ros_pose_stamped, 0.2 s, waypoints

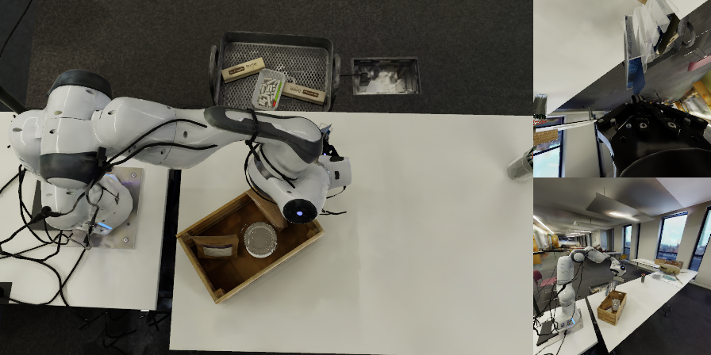R 614 148 299, 21 71 -67, -82 50 27, 1. Camera 485 -289 1517, -1 26 -97, 100 4 0
pose: {position: {x: 0.6138, y: 0.1482, z: 0.2994}, orientation: {x: -0.403, y: 0.821, z: 0.300, w: 0.273}}
gripper: {position: 0.0006}

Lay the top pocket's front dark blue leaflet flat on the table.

pose: {position: {x: 0.6117, y: 0.1486, z: 0.3015}, orientation: {x: -0.403, y: 0.823, z: 0.305, w: 0.259}}
gripper: {position: 0.0000}
